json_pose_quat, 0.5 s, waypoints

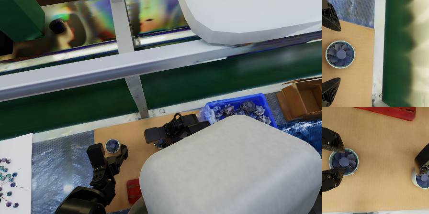R 243 28 36, -3 32 -95, 100 9 0, 32. L 265 257 41, 64 3 -76, 4 -100 0, 92. Camera 137 54 843, 32 -7 -95, -21 -98 0
{"right": {"position": [0.243, 0.028, 0.036], "rotation": [0.122, -0.666, -0.728, -0.110], "gripper": 0.032}, "left": {"position": [0.265, 0.257, 0.041], "rotation": [0.007, -0.939, -0.019, -0.343], "gripper": 0.092}}

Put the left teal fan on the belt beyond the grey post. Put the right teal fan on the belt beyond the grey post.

{"right": {"position": [0.243, 0.027, 0.043], "rotation": [0.129, -0.662, -0.730, -0.116], "gripper": 0.072}, "left": {"rotation": [0.007, -0.939, -0.018, -0.343]}}
